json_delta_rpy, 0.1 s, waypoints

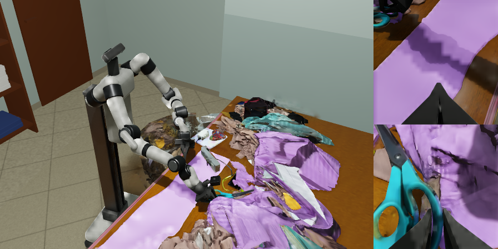R 673 -384 39, 73 13 -67, 16 -99 -1, 13. L 463 -211 95, 28 -78 -55, -94 -34 1, 0. Camera 911 -1460 1207, -27 78 -56, 94 33 0

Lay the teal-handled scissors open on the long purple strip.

{"right": {"position": {"x": -1.2, "y": -2.6, "z": 16.0}, "rotation": {"roll": -1.0, "pitch": -0.4, "yaw": -0.4}, "grip": 0.00}, "left": {"position": {"x": -0.4, "y": -0.4, "z": 0.7}, "rotation": {"roll": -0.1, "pitch": -0.2, "yaw": 0.7}}}
